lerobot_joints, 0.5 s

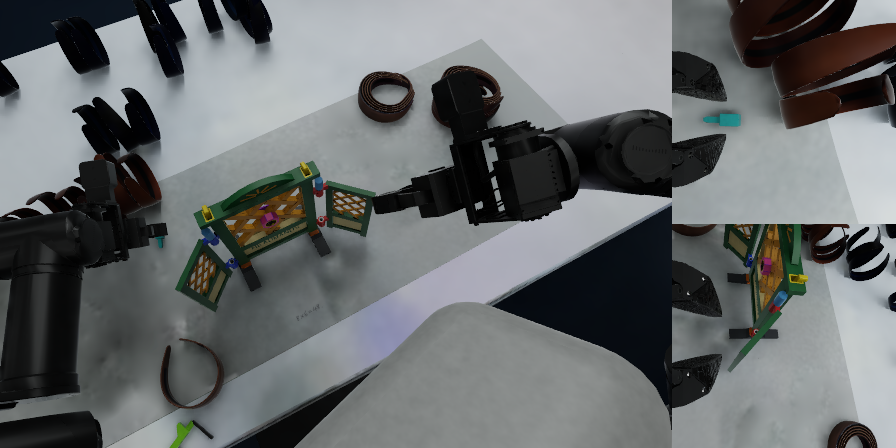R joints -45 -82 44 -141 -144 24 -59, 380 -179 288, 47 27 -84, 2 -96 -29, 38. L joints -57 25 -43 -56 50 67 4, 627 243 56, 40 -10 -91, -28 -96 -2, 34. Camera 165 21 872, 34 -17 -93, -44 -90 0
{"right_j1.pos": -44.8, "right_j2.pos": -81.6, "right_j3.pos": 44.1, "right_j4.pos": -141.1, "right_j5.pos": -143.9, "right_j6.pos": 23.5, "right_j7.pos": -59.4, "right_grip.pos": 41, "left_j1.pos": -56.8, "left_j2.pos": 25.0, "left_j3.pos": -43.2, "left_j4.pos": -55.7, "left_j5.pos": 49.6, "left_j6.pos": 67.2, "left_j7.pos": 3.9, "left_grip.pos": 36}

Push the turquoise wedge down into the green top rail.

{"right_j1.pos": -44.8, "right_j2.pos": -81.6, "right_j3.pos": 44.1, "right_j4.pos": -141.1, "right_j5.pos": -143.9, "right_j6.pos": 23.5, "right_j7.pos": -59.4, "right_grip.pos": 42, "left_j1.pos": -56.8, "left_j2.pos": 23.9, "left_j3.pos": -42.2, "left_j4.pos": -53.8, "left_j5.pos": 49.8, "left_j6.pos": 67.1, "left_j7.pos": 4.8, "left_grip.pos": 37}
